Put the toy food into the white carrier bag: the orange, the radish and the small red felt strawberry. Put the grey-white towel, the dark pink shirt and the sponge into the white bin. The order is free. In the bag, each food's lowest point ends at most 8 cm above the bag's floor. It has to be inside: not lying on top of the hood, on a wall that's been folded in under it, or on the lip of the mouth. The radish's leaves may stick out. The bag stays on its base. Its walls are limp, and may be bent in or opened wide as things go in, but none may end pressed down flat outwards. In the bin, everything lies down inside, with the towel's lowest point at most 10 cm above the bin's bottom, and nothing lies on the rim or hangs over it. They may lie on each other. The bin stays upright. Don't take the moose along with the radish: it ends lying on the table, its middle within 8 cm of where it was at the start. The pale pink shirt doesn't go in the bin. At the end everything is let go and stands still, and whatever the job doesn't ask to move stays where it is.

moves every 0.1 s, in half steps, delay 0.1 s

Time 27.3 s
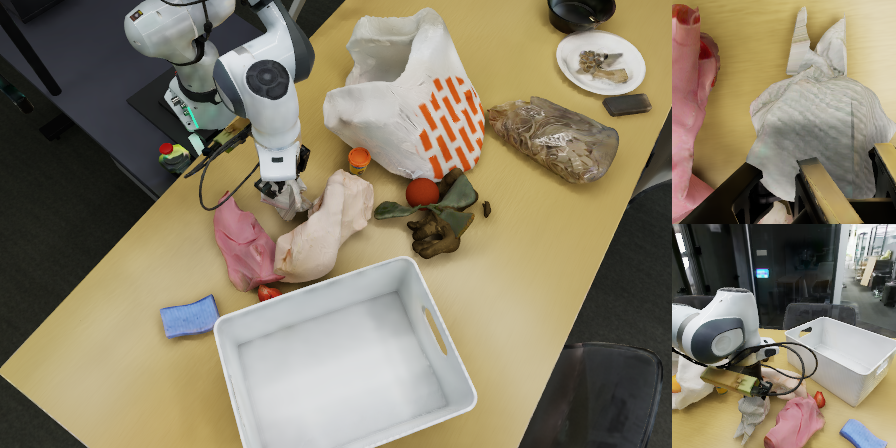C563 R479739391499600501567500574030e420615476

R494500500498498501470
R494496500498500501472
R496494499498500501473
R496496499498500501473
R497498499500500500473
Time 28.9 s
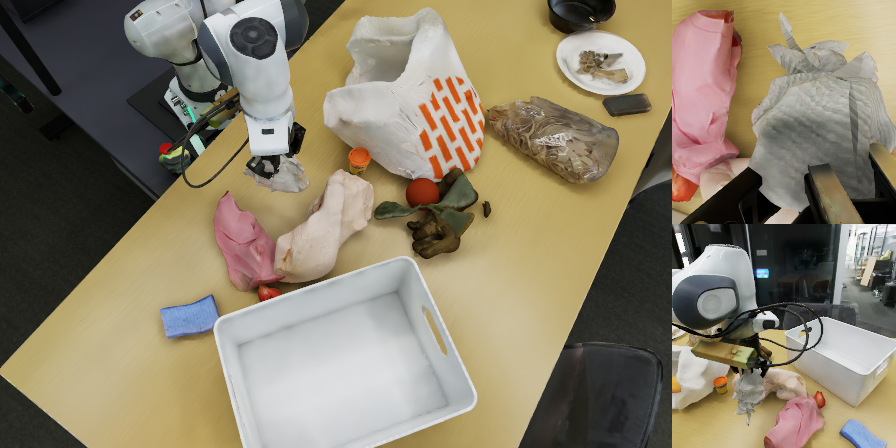C563 R479712388502600497566501575026e413615486

R507442478
R503482490504500505490
R501498496507500506490
R503502497507500506490
R502500495506500504490
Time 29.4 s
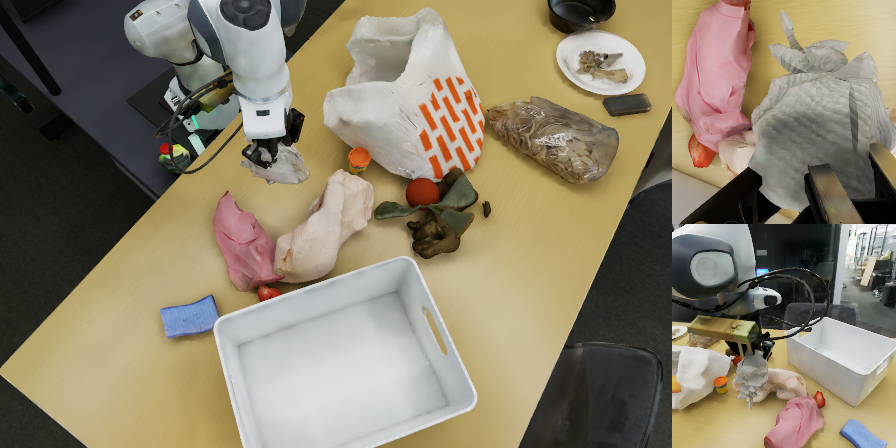C563 R479705387502600496566501575026e412615487

R504498494
R504498494
R503498497
hold
hold
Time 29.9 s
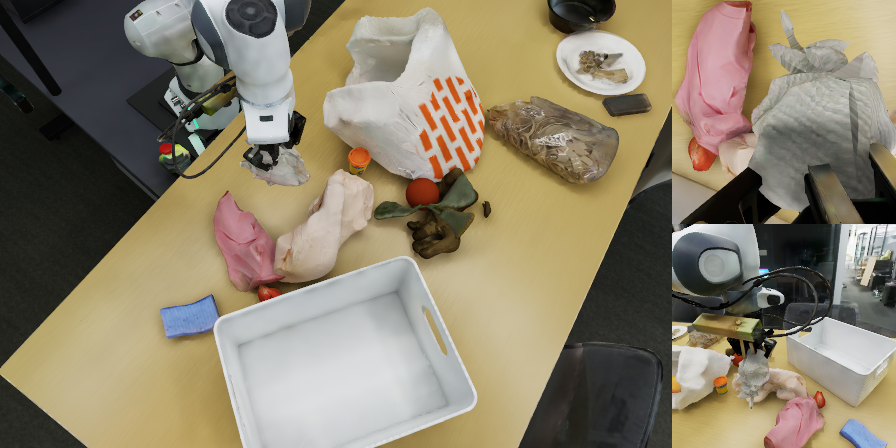C563 R480705385501600498566501575026e413615485

hold
R499498504
hold
R509466471497500499490
R520436437495500498490
R527426418
R533432405497500497490
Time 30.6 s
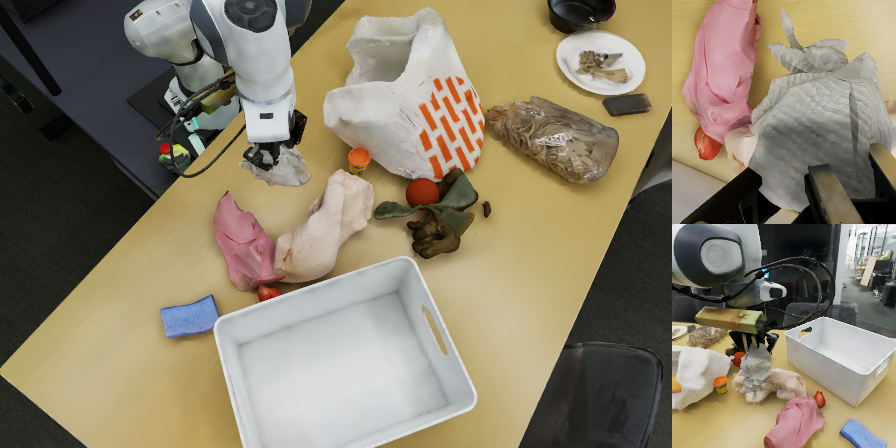C563 R481698380502600496566502575026e415615483

R535448404
R528472426
R532480424501500497490
R535480421
R541474413499500496490
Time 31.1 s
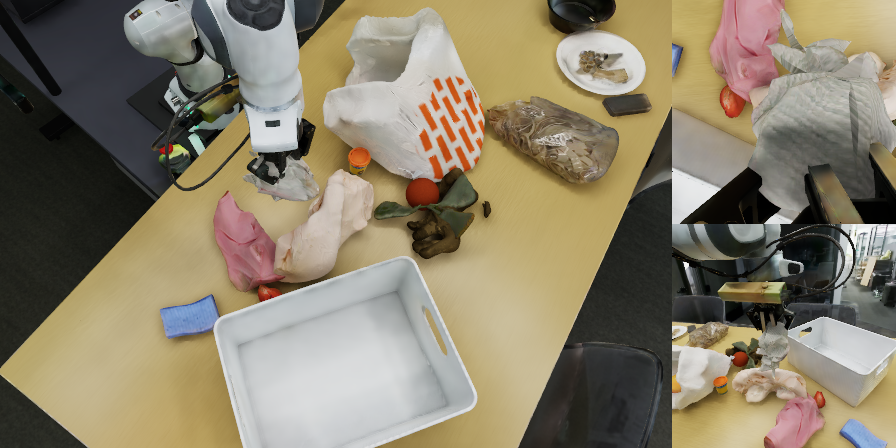C563 R486690367502600493566504575026e422615474

R533480428
R536482423
R539484420
R544482410501500496490
R536488425
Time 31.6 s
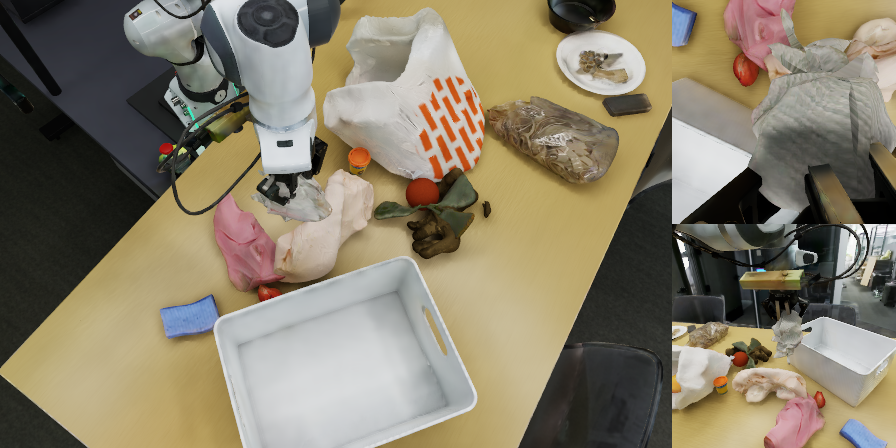C563 R492686354503600492566504575026e429617464

R539492420
R542494417499502496490
R549492407
R540494424
R544500422499500496490
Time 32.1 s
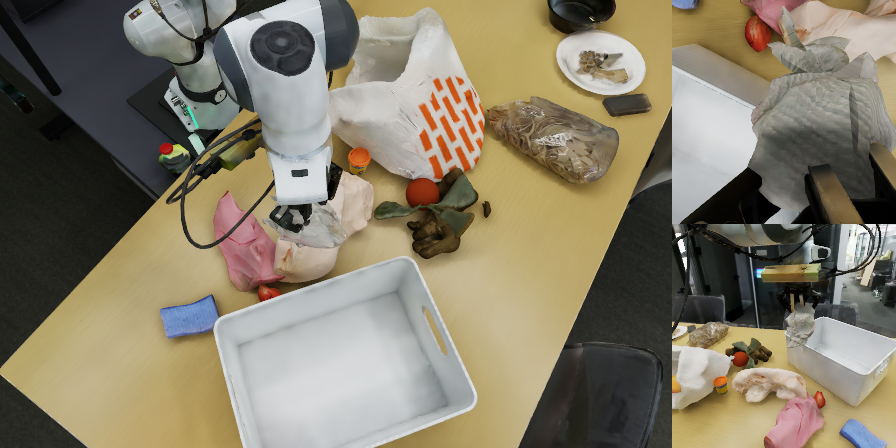C563 R498684341504599490566504575026e437621453

R548502416
R554502408497500497490
R545502424
R548508421495500498490
R553512419494500496490
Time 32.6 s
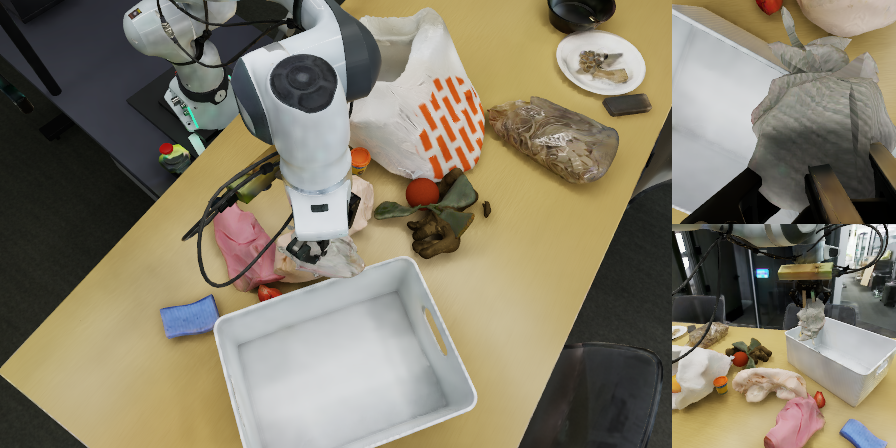C563 R504685328506599489566505575026e444628442

R559514410492500495490
R548512427493500494490
R552522428489500493490
R557530428483500489490
R565536421478500487490
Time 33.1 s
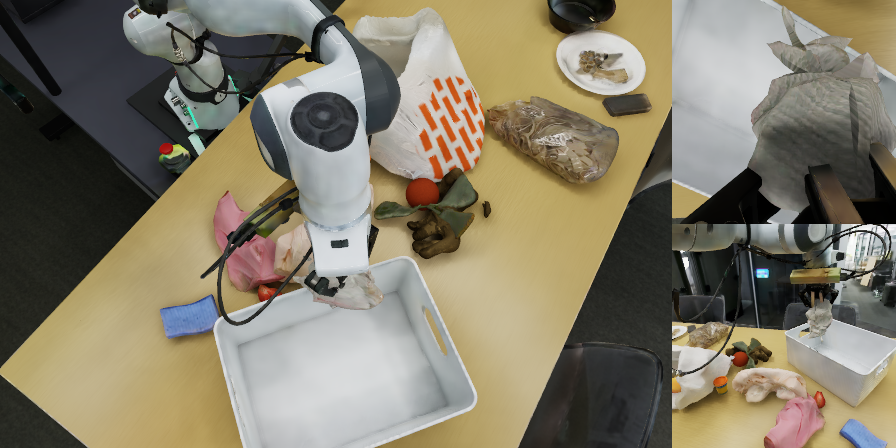C563 R512689316508598484566506575026e449635433

R554530438481500488490
R554542448486500490490
R556554454488500491490
R560566455488500491490
R550552463491500493490
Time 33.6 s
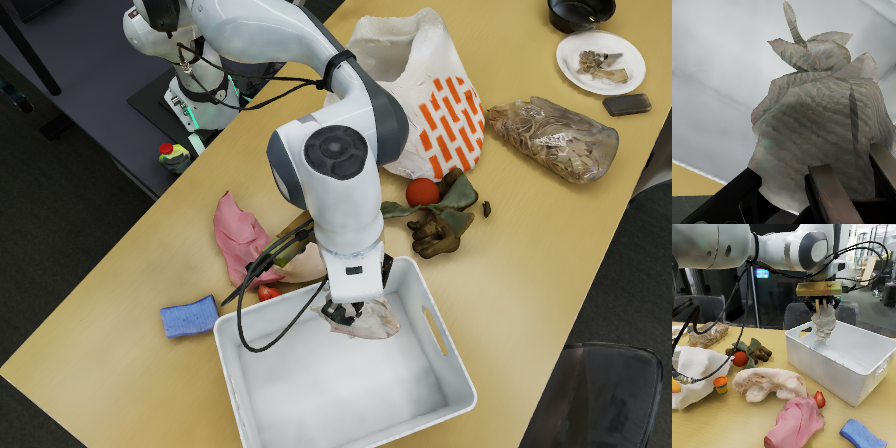C563 R518698308513597477566509575026e452640429

R545562473494500496490
R540568481499500498490
R541578485
R537562484
R531568486499502498490
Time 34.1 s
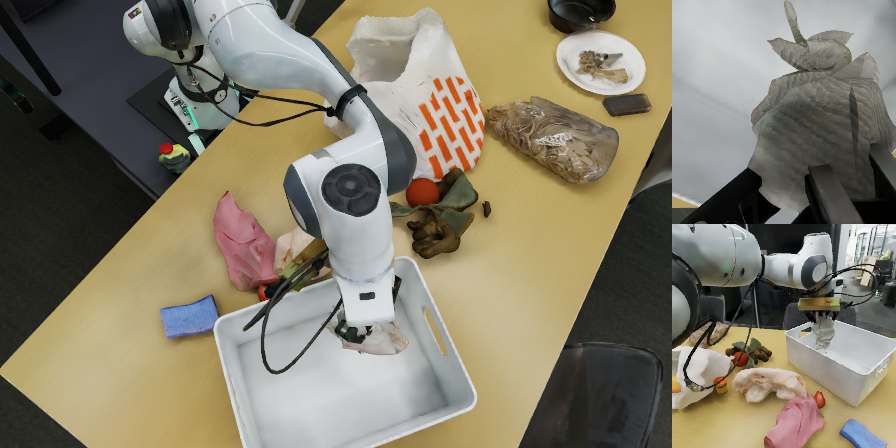C563 R522712305512597479565508575026e455646425

R528570490502502499490
R527572492503502501490
R527564492
R525558493
R524546491497502497490
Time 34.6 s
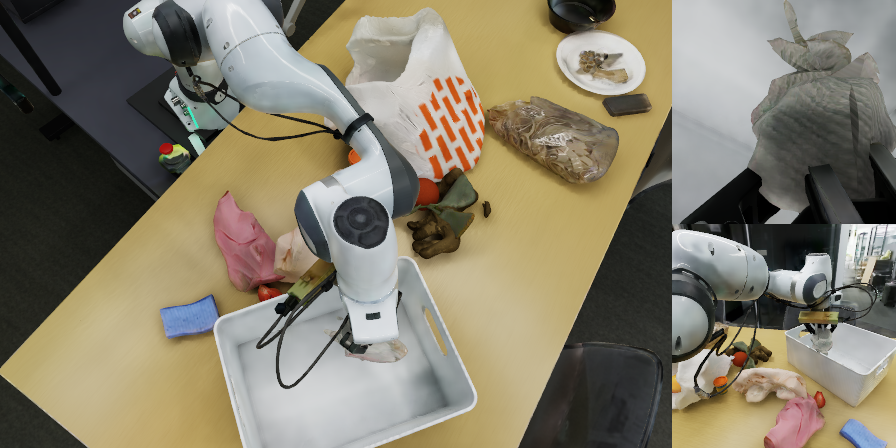C563 R523726305510598483565507576026e458651422

R523538492
R521532494
R519526495
R519522495
R518520498
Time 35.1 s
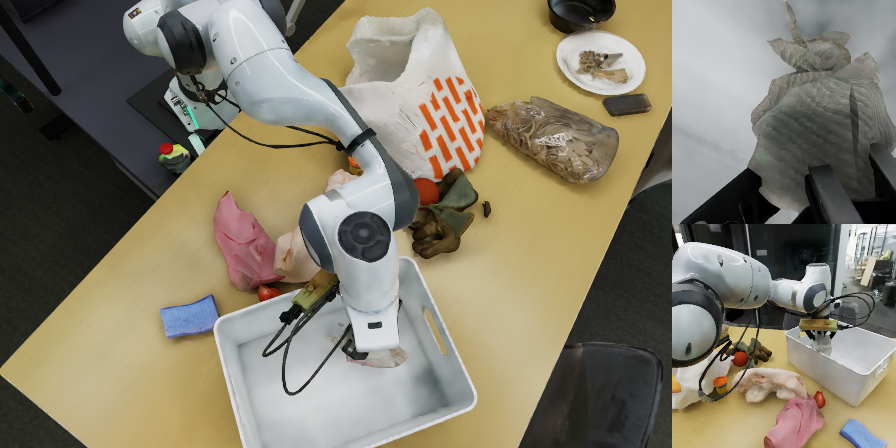C563 R524732305509598483565507576026e459654421

R516520498
R517522500
R515518501
R515514501497502497540
R515508501497502497540
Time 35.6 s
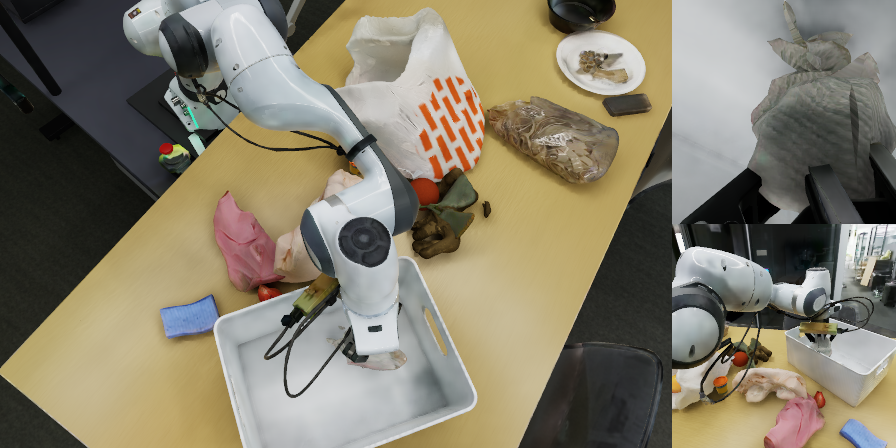C563 R524735304509598483565507576026e459655420

R515504501497502497540
R515502501497502497536
R515502501497502497527
R515502501497502497518
R511504502499502498509
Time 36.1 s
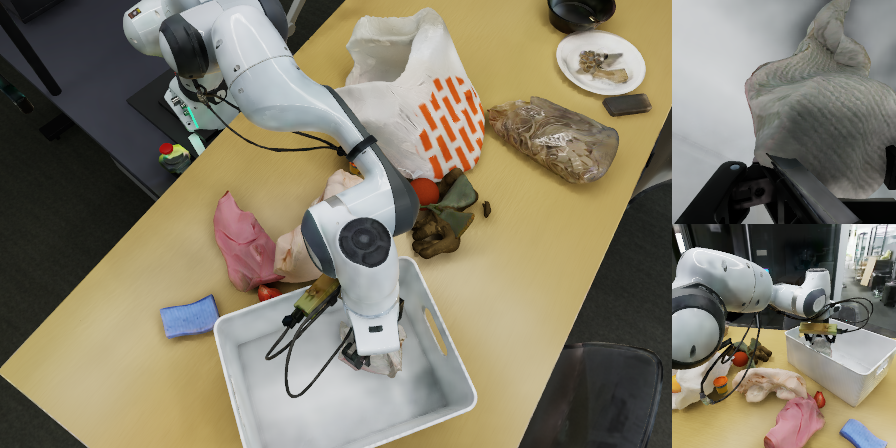C563 R525735304510598482565507576070e459655420

R506504504
hold
hold
hold
hold
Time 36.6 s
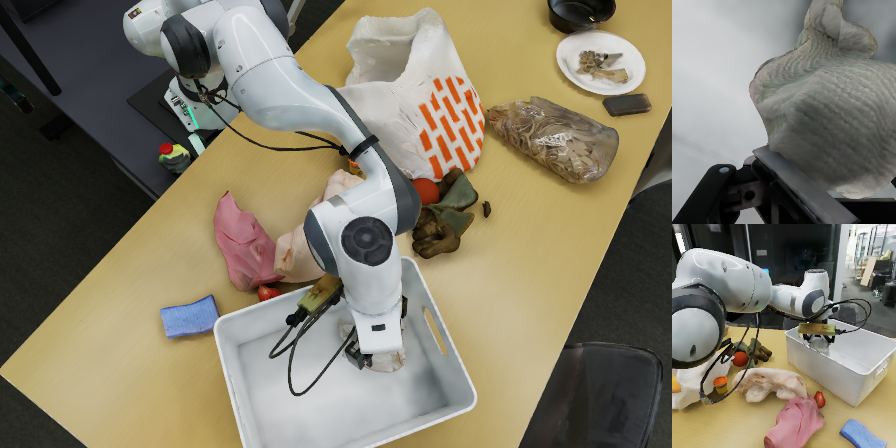C563 R526735305511598482565507576071e460655420

hold
hold
hold
hold
hold
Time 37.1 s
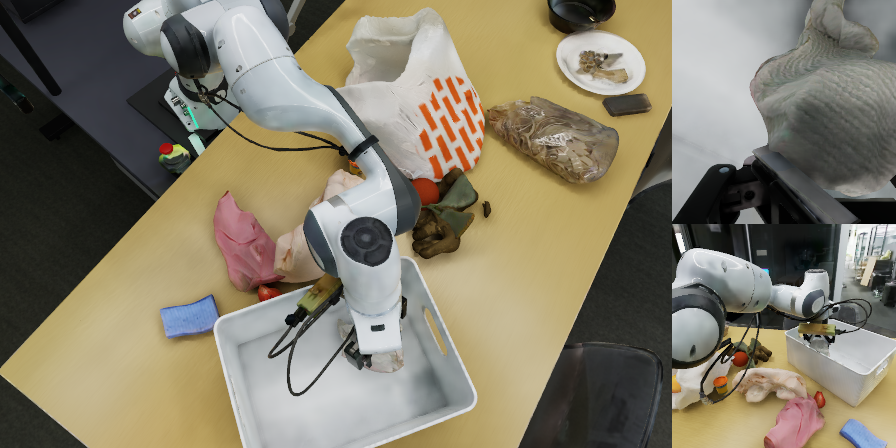C563 R526735304511598482565507575071e460655420

hold
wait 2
R493454509
R485410518
R456380527500490500500
R428366537503480503500
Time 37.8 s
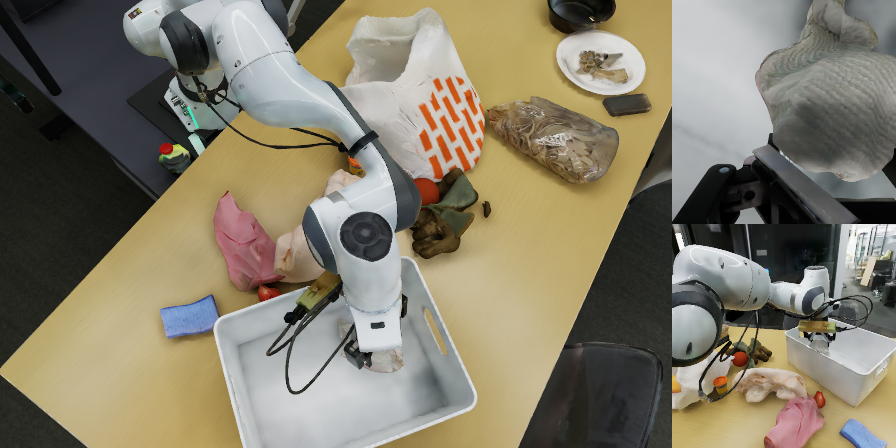C563 R525728304512597480566508575071e458652422

R406392539506474504500
R392422537508470504500
R392450535508470504500
R421476533507476502500
R427482533507476502500
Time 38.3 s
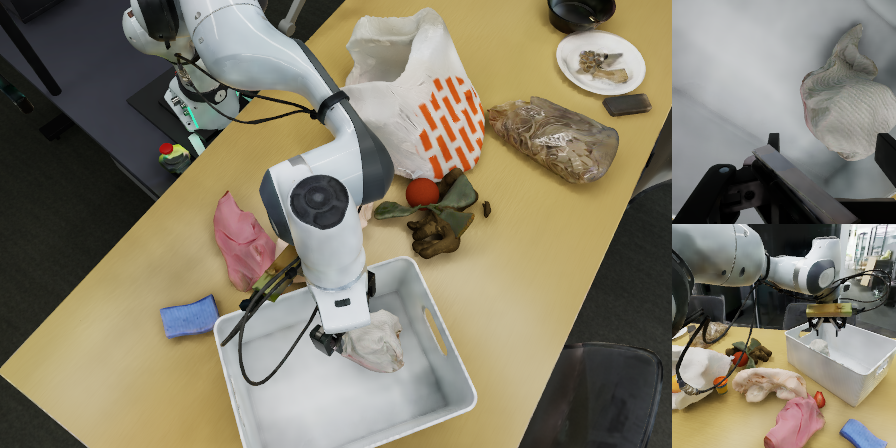C563 R508711306512598482556509582071e450641427

R427482533507474502500
R418478532506470500500
R434480528506476500500
R427478529506476500500
R426478529506474500500
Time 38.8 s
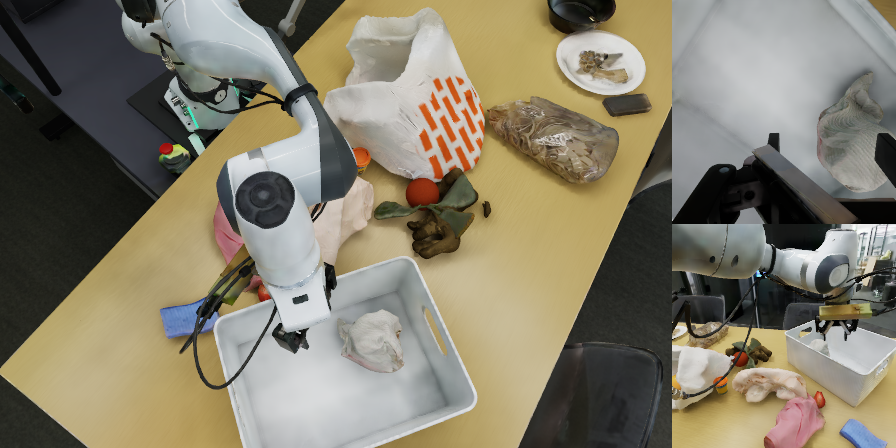C563 R495709308512598485547508588071e444635430

R417478530506470500500
R436482528506474498500
R431484527506474498500
R429486528506474498500
R419486528506470500500
